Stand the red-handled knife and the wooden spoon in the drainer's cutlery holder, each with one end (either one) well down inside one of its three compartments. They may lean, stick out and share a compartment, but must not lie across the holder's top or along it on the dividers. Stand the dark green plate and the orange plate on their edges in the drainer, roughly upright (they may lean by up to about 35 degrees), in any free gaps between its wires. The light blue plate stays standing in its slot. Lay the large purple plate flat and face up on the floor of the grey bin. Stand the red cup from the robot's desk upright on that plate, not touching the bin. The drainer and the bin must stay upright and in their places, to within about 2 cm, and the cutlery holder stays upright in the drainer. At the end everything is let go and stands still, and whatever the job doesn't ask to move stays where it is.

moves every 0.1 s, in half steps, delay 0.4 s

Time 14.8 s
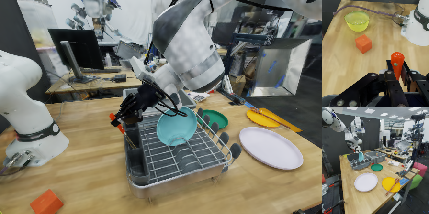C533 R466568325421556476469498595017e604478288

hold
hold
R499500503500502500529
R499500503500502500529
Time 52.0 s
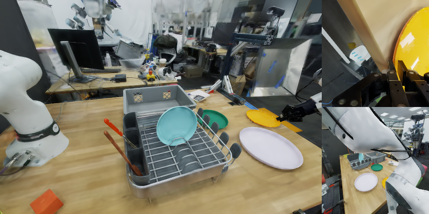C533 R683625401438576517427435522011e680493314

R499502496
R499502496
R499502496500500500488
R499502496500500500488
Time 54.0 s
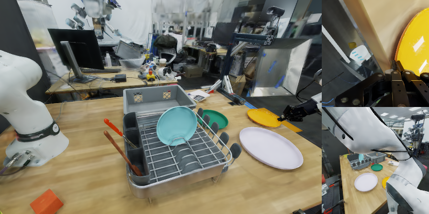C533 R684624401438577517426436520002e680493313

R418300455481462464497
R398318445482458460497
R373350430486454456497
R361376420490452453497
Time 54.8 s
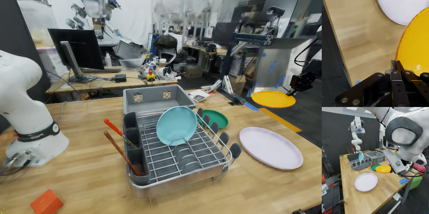C533 R668578397460591490409459493002e664467299

R348436414526444455497
R353436416531444457497
R356438417538442463497
R359438421542442468497
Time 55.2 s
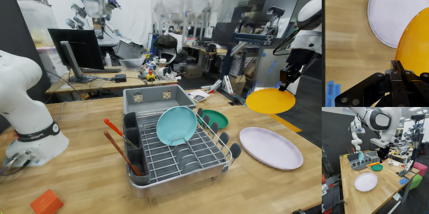C533 R644567385491598482408484464002e651457286

R359438421544440474497
R362438422545440478497
R358436423547438483497
R356436424547438488497
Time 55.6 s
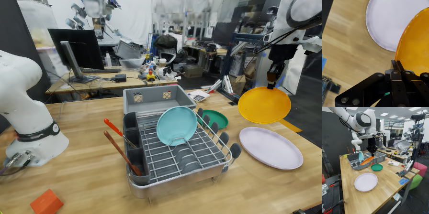C533 R620559375517598498426512434002e645450271

R354436423547436494497
R352434423544436499497
R350434424543436502497
R348434425540438505497
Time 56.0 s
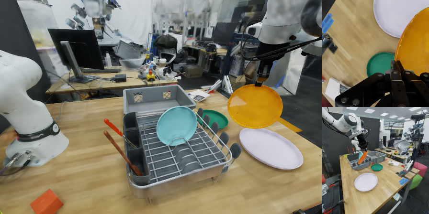C533 R596552365526593527456536418002e644447257

R340448427537440508497
R335462431533442509497
R336496446527448511497
R337528458521452512497
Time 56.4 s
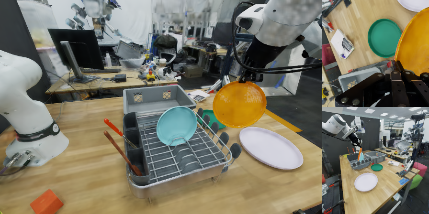C533 R571544354514583554489555417002e645445247

R352566478513466512497
R361590498506478511497
R382592514500490511497
R397586522495498510497
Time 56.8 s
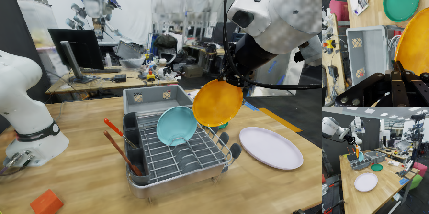C533 R547539344492572569514569429002e643446245

R421560524497502510497
R437538520499504509497
R454514514501506508497
R465496508503506508497
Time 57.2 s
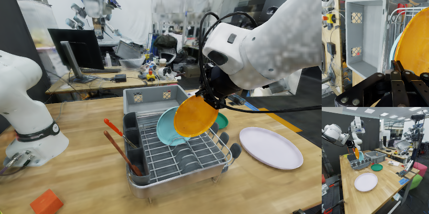C533 R532552341481569570523573435002e635448256

R474488505503506508497
R479484505503506508497
R482484504503506508497
R482486504502506506497
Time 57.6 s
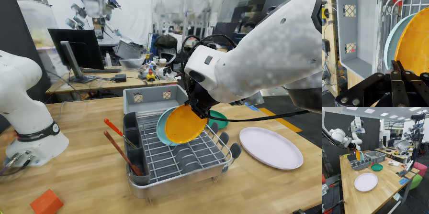C533 R525561343480570569523571434002e629452266

R486490503502504506497
R490494501
R494500502
hold
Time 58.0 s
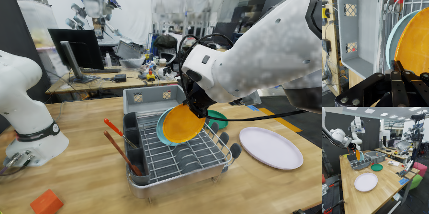C533 R524560343480569569521572434002e628452267

hold
hold
hold
hold
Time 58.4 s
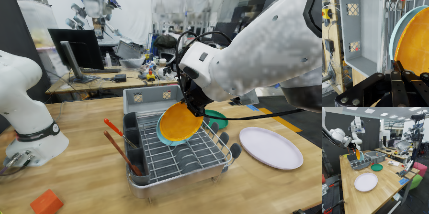C533 R522559343479568570519573434002e628452267

hold
R502510499503500501497
R504520499505502502497
R505538496507502502497
R504554494508502504497
R505556496
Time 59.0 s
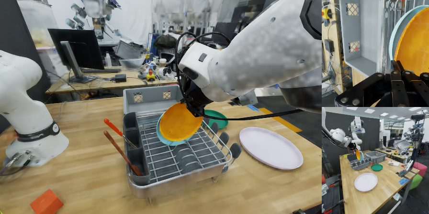C533 R522559344479568570519573434002e628453267

R508556497
R508550499497502499497
R507544502
R503534503
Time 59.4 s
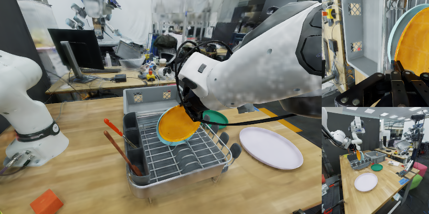C533 R522563344478565573517576438002e626454269

R501528504
R499518504
R499510503
R501504502
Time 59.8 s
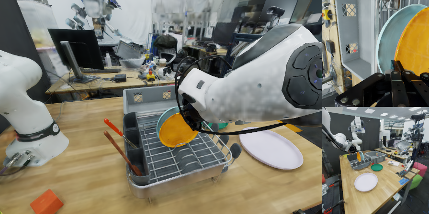C533 R522571343479565573517576437002e623456273

hold
hold
hold
R503502501499500498521
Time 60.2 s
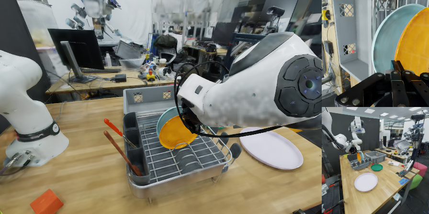C533 R522574344479565573517576437002e622457274

R502502499500500500521
R500500500500500500520
R502500499500500500511
R502500499
hold
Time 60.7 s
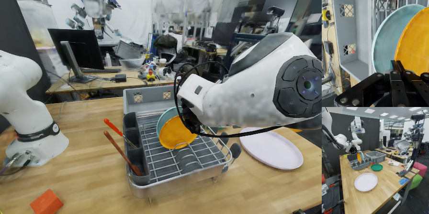C533 R522574344479565573517576437008e622457274

hold
hold
hold
hold
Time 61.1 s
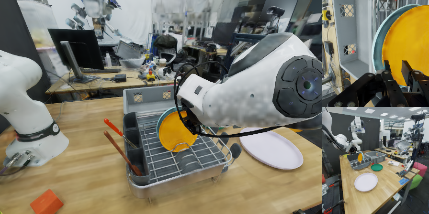C533 R522574344479565573517576437024e622457274

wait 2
R503494490
R505488483
R510474469
R516460454
R553444458493510498500
R588434467490518497500
R626450508481534494500
R651474544472548493500
R656506574462558494500
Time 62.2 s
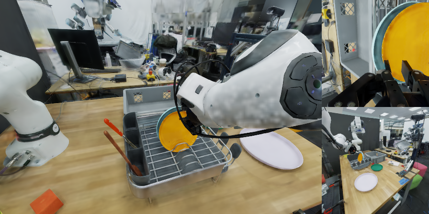C533 R522572341479565573516576437024e623456272

R646530588458562496500
R628544590454562497500
R611550590451562500500
R592556591449560505500
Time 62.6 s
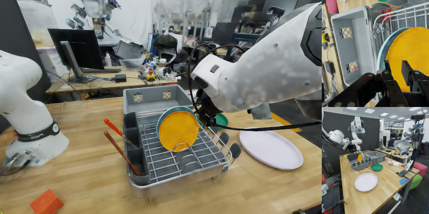C533 R537566344494572569502569428024e629451265

R582560594446560509500
R578562595446558515500
R575564598445558519500
R576564600446556528500
